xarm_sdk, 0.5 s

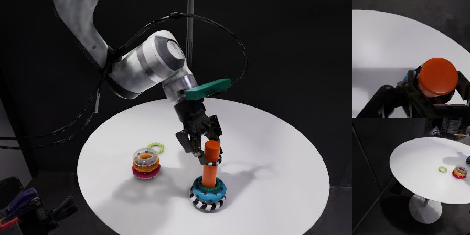R 579 -205 156, -2 -62 -78, -100 0 3, 60. Camera 178 -487 542, 61 63 -49, 72 -69 0
arm.set_servo_cartesian([579.3, -205.0, 155.9, 178.1, -38.5, -88.8])
arm.set_gripper_position(576)

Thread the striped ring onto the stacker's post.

arm.set_servo_cartesian([580.2, -208.5, 84.5, 179.8, -40.0, -90.0])
arm.set_gripper_position(188)
